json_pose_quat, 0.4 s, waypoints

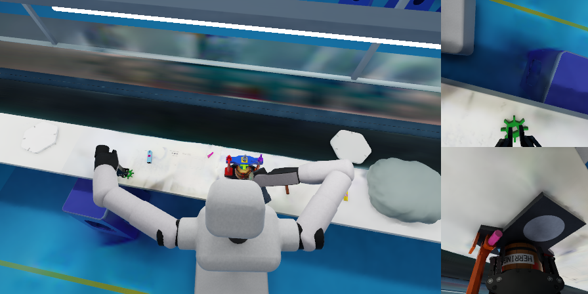R 360 -72 49, 35 21 -91, -51 86 0, 61. L 361 622 56, 0 0 -100, -14 99 0, 12. Camera -113 34 1297, 47 3 -88, 2 -100 -2
{"right": {"position": [0.360, -0.072, 0.049], "rotation": [0.201, -0.256, 0.944, 0.056], "gripper": 0.061}, "left": {"position": [0.361, 0.622, 0.056], "rotation": [0.002, 0.068, -0.998, 0.002], "gripper": 0.012}}

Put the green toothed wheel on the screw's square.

{"right": {"position": [0.366, -0.072, 0.050], "rotation": [0.202, -0.256, 0.944, 0.055], "gripper": 0.060}, "left": {"gripper": 0.011}}
